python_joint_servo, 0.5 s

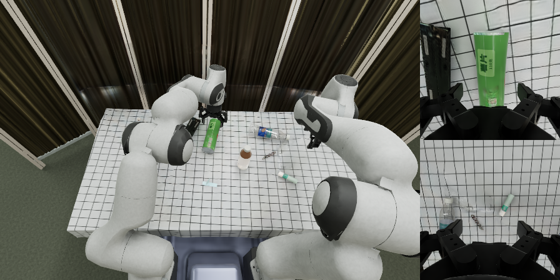R joints 11 -11 -28 -133 -6 123 35, 458 -402 274, 0 0 -100, -100 7 0, 85. L joints -11 46 -13 -77 8 111 -57, 644 3 112, -18 3 -98, -22 -97 1, 85. Camera -107 29 1114, 55 -1 -84, 1 -100 2
right.servo_j([0.184, -0.185, -0.488, -2.319, -0.105, 2.148, 0.617])
right.gripper.move(0.085)
left.servo_j([-0.193, 0.796, -0.227, -1.348, 0.134, 1.942, -0.987])
left.gripper.move(0.085)

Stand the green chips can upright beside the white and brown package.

right.servo_j([0.182, -0.193, -0.487, -2.323, -0.105, 2.148, 0.617])
left.servo_j([-0.209, 0.857, -0.219, -1.247, 0.135, 1.893, -1.011])
